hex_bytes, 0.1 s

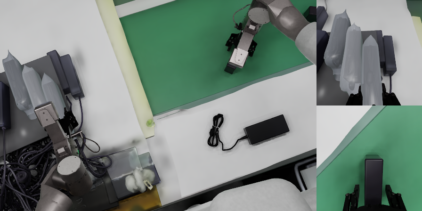R 269 1250 475, -7 99 -15, -90 0 43, 54. L -286 1118 231, -30 62 73, 92 0 38, 32. Camera 1255, 0 97 22, 100 0 0

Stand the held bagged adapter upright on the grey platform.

7FE8008108008008003A77F9806803800800800FFF
